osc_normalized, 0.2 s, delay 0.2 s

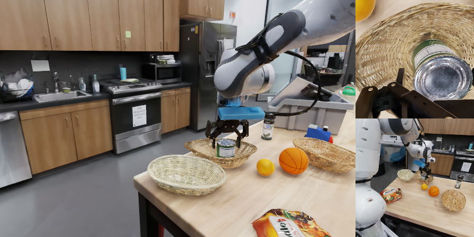R 610 20 57, 0 0 -100, 36 93 0, 89. Camera 65 494 398, 85 -43 -31, -45 -89 1

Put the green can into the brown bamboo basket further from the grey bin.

[-0.001, -0.001, 0.188, 0.000, 0.000, 0.000, -1.00]
